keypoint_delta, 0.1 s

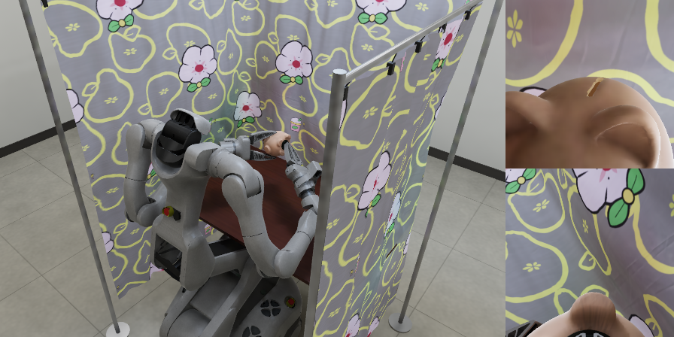R 147 952 1560, -28 -37 88, 71 54 46, 1. L 89 963 1585, 95 8 30, 1 -97 24, 102. Camera 1236, 0 56 83, 100 0 0

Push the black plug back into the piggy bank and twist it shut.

R501498502499505501492500497 L500498500500538490501461509
